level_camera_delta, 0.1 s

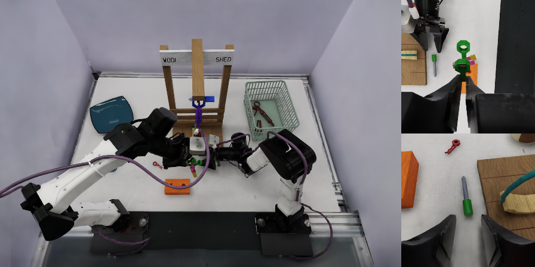R 10 921 423, -96 25 9, 9 0 100, 34. L -40 710 312, 70 71 3, 4 -1 -100, 6. Camera 956, 1 86 51, 100 -1 0

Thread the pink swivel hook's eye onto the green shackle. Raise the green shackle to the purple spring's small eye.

R498504501500500500499 L500500500500500500494
